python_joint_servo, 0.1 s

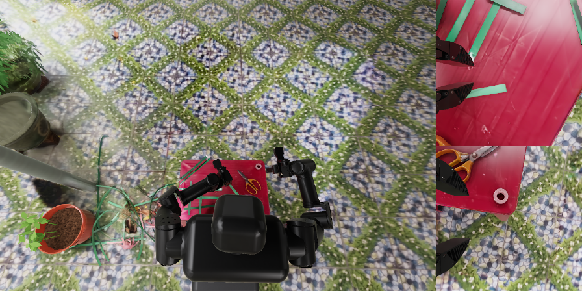R joints -16 -34 8 -98 -73 88 -36, 419 -303 136, 26 4 -96, 17 -99 0, 67. L joints -31 19 -67 -85 121 5 81, 338 20 49, 0 0 -100, 46 -89 0, 26. Camera 28 57 1399, 41 0 -91, 1 -100 0
right.servo_j([-0.286, -0.591, 0.145, -1.704, -1.281, 1.539, -0.634])
right.gripper.move(0.067)
left.servo_j([-0.541, 0.334, -1.169, -1.479, 2.116, 0.084, 1.411])
left.gripper.move(0.026)

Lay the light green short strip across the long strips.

right.gripper.move(0.068)
left.servo_j([-0.553, 0.291, -1.201, -1.436, 2.120, 0.016, 1.398])
left.gripper.move(0.027)
